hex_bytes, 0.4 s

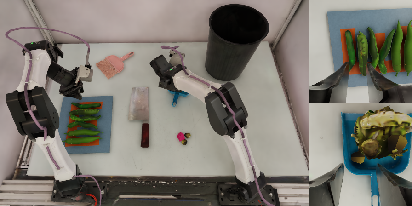R 63 914 635, 19 75 63, 96 0 -29, 50. L -308 819 531, 57 82 -2, -1 -1 -100, 26. Camera 968, -2 86 51, 100 2 0

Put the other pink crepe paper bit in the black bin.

87680E76C80080080065D800800800800800800AFD
